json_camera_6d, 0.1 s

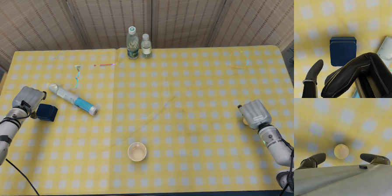R 430 87 833, 15 34 93, -40 -84 37, 65, tips -17 88 131, -25 141 137, -30 87 92, -42 91 72, -59 88 68. L -460 40 838, 1 41 91, 17 -90 40, 75, tips 9 78 133, 24 141 140, 32 81 94, 39 80 74, 53 87 60. Camera 872, -1 -40 -92
{"right": {"position": [0.430, 0.087, 0.833], "rotation": [-0.905, 0.426, -0.008, -0.398, -0.838, 0.372], "gripper": 0.065, "thumb": [-0.017, 0.088, 0.131], "index": [-0.025, 0.141, 0.137], "middle": [-0.030, 0.087, 0.092], "ring": [-0.042, 0.091, 0.072], "little": [-0.059, 0.088, 0.068]}, "left": {"position": [-0.460, 0.040, 0.838], "rotation": [-0.986, -0.151, 0.076, 0.169, -0.900, 0.401], "gripper": 0.075, "thumb": [0.009, 0.078, 0.133], "index": [0.024, 0.141, 0.140], "middle": [0.032, 0.081, 0.094], "ring": [0.039, 0.080, 0.074], "little": [0.053, 0.087, 0.060]}}

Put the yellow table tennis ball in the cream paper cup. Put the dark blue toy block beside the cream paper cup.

{"right": {"position": [0.439, 0.087, 0.835], "rotation": [-0.903, 0.429, 0.002, -0.396, -0.837, 0.377], "gripper": 0.064, "thumb": [-0.017, 0.087, 0.131], "index": [-0.025, 0.141, 0.137], "middle": [-0.030, 0.087, 0.092], "ring": [-0.042, 0.091, 0.072], "little": [-0.059, 0.088, 0.068]}, "left": {"position": [-0.460, 0.040, 0.838], "rotation": [-0.986, -0.151, 0.076, 0.169, -0.901, 0.401], "gripper": 0.080, "thumb": [0.009, 0.079, 0.132], "index": [0.024, 0.141, 0.140], "middle": [0.032, 0.081, 0.094], "ring": [0.039, 0.080, 0.074], "little": [0.053, 0.087, 0.060]}}
